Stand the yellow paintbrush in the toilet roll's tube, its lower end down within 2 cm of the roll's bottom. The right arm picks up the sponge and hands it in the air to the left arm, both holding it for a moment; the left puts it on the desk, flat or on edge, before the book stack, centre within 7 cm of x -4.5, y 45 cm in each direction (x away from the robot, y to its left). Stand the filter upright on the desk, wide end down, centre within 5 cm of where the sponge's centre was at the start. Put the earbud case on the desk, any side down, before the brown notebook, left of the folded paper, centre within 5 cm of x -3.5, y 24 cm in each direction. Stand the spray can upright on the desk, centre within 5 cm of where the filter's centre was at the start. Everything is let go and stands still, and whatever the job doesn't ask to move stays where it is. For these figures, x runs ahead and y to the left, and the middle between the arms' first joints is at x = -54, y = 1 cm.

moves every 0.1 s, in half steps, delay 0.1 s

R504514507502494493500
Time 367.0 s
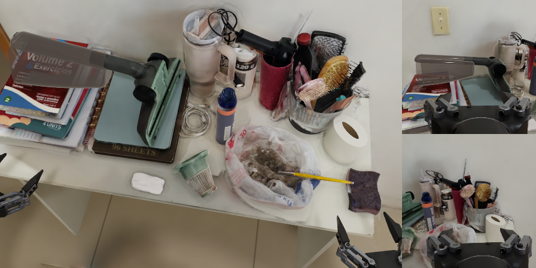C561 R574692312489528595599501511090e561702159 L411693340541529587591498458090e376699187

R507528517502488487500
R518562530503480474487e572454503
R523580541504472463487e591450518
R530594543497468457481
R533584546496466453488
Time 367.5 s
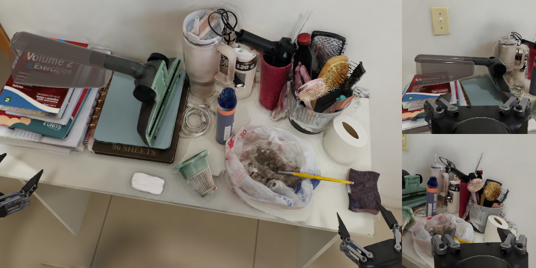C561 R577702319479528594593477528077e575694162 L411693340541529587591498458090e376699187

R534572550495464447486
R537568552492464446491
R532552545491468444487
R529544535490470445491
R517526522490470447487
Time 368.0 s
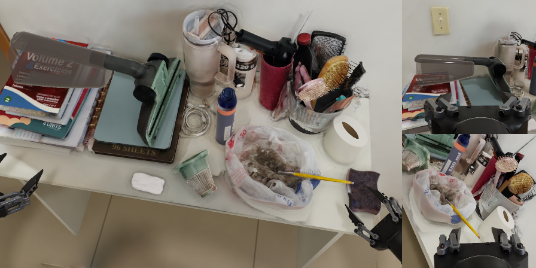C561 R584718331468546583559441555057e598680179 L411693340541529587591498458090e376699187

R517516514488472447491
R509506503488474447487
R508500500489474449491
R499498498491480463492
R498498499495488476500
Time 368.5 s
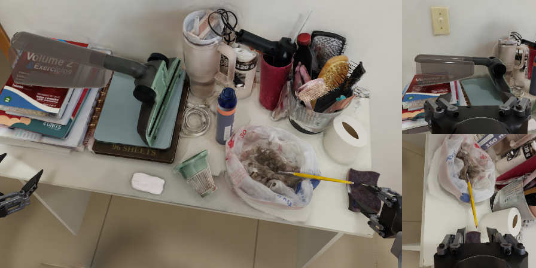C561 R589721333477567570512430571040e609663191 L411693340541529587591498458090e376699187

R495502497498494488500
R498500499
hold
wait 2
R491512513
R483522528498498499500
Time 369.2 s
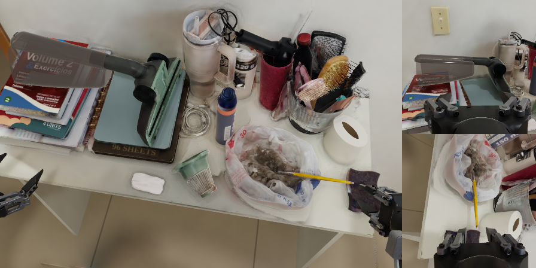C561 R588721334480570569503430572037e610663195 L411693340541529587591498458090e376699187

R477542542
R478548557
R480542546
R489528533
R499512517500500500463
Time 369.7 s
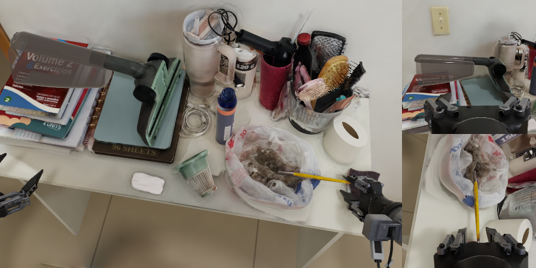C561 R583731344480570568503431572037e607676203 L411693340541529587591498458090e376699187

R499506504500500500463
R502500499500500500475
R500500500500500500494
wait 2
R500480500
R500460500
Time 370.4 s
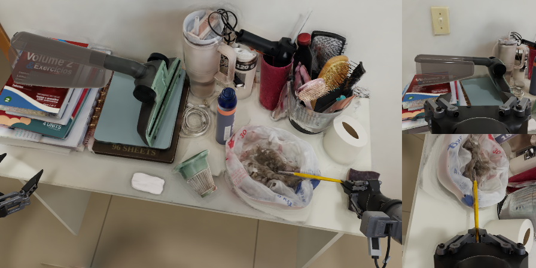C561 R583731344479571567503432573005e607677205 L411693340541529587591498458090e376699187

R506432519509488487496
R509422535515476473496
R514420546520466463496
R516424552523462458496
R519424555525462457496
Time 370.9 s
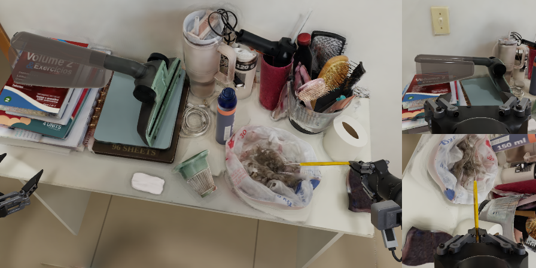C561 R585715352481568571473427562005e608674210 L411693340541529587591498458090e376699187

R515424556525460457496
R516424554525460457496
R516422552525460457496
R515424550524460455496
R515426550524462455496e514446533
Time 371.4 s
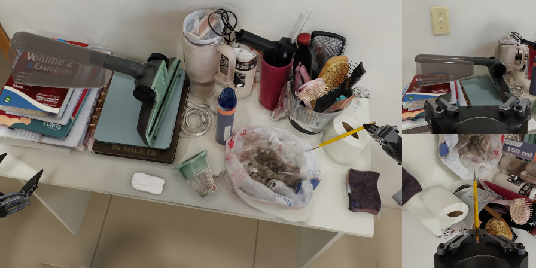C561 R589694366478558578422441522005e609670220 L411693340541529587591498458090e376699187

R513436542525462457496e528406517
R520448532522460454496
R513468523520460454496
R510474518521462458496
R507484510521462460496
